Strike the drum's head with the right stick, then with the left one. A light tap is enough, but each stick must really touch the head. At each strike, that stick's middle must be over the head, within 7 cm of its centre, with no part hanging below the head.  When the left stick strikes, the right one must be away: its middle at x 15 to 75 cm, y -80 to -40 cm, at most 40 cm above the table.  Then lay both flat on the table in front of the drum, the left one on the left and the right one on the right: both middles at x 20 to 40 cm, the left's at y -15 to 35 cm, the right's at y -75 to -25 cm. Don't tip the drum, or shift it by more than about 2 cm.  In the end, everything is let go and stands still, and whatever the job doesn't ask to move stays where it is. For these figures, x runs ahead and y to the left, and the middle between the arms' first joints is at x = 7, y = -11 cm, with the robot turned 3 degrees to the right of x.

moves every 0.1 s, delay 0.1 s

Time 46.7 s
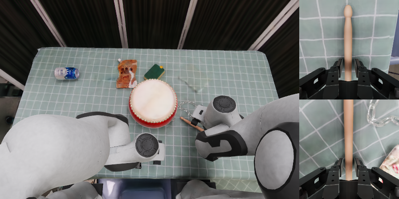C568 R573712290515598491555500584031e559551244 L488712266487599500492499400032e446552241

R497448499 L500456502502500499512
R494436501 L496441508506501500500
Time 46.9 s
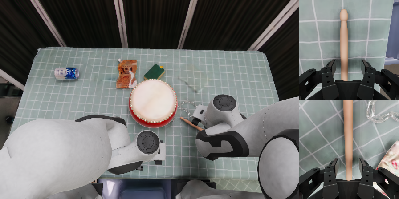C568 R574709290516598489555500583041e559550240 L490711263488599494493493400051e446551238

R491431501503498503500 L491433513509501500500
R489432499503498504500 L490430513511501500500
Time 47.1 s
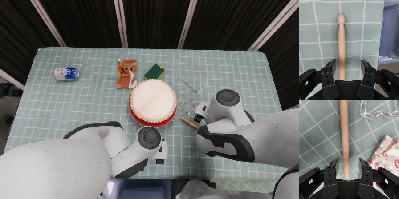C568 R576701291518598488556500583040e560548230 L491705263488599491493490401051e444549229

R487450496503498504500 L490447511510501500500
R486469493502498505500 L489465510509500499500
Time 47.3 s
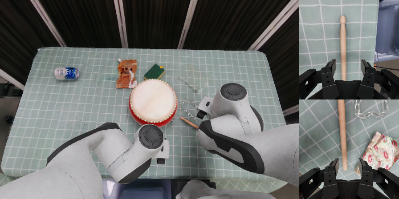C568 R576692292518598490556498583040e561547218 L491696264487599494492493401051e440548217

R485486492501497505500 L489482508507499499500
R485496490499497505500 L490493506505499499500
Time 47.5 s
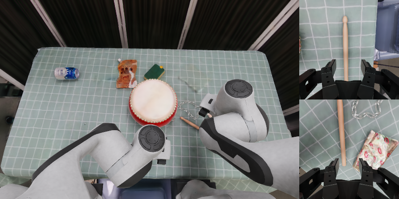C568 R576687293518598492556497583040e562548211 L491691265487599497491496400051e437548209

R486499490499497504500 L491496505504499499500
R487499491499498504500 L493495505504499498500
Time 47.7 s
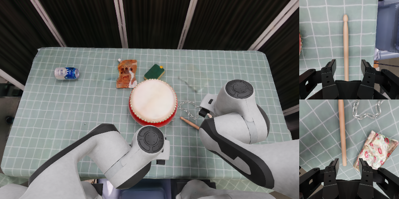C568 R575687292517598491556498583040e562548210 L490691265486599498491496400051e436548208

R490497493500498503500 L495495505504499498500
R493496495 L496494505504499498500
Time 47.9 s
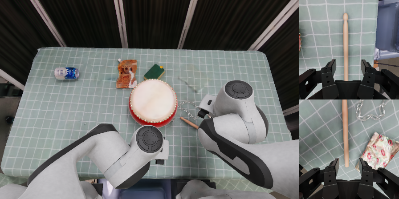C568 R574688291516598490555499583040e562548209 L489691265487599498492497400051e436548207

R496495498 L498495503503500499500
R498496499 L499497502
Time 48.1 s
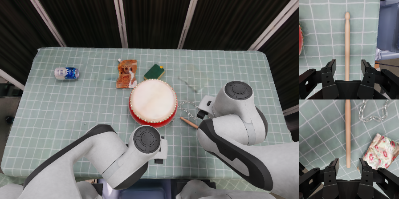C568 R573687290515598490554500584040e562548208 L488690266488599499492498400051e435548206

R499498500
hold
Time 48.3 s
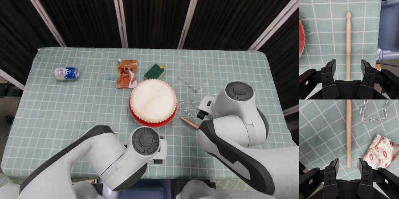C568 R572687290514599491554499584040e562548206 L488689266488599501492500400051e434548204

L501502499
R502502501 L501502499
